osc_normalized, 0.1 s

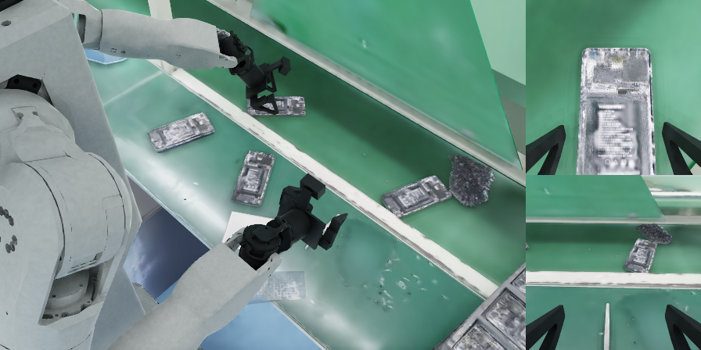R 451 -250 149, 94 0 -34, 0 -100 1, 89. L 714 136 15, 39 -40 -83, -71 -70 0, 89. Camera -64 -564 997, 45 43 -78, 69 -72 0

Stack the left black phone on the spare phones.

[0.000, 0.000, 0.000, 0.000, 0.000, 0.000, -0.98, 0.008, -0.003, -0.013, 0.000, 0.000, 0.000, -1.00]
